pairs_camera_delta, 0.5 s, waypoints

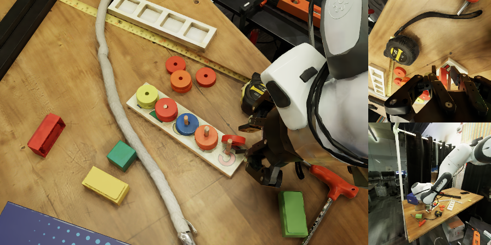R 95 28 554, -30 14 94, -14 97 -19, 30. Camera 546, 0 -45 -89

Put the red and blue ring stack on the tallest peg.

position x=+0 y=+0 z=+0 rotation rx=+0.0 ry=+0.0 rz=-0.1 grip=-27
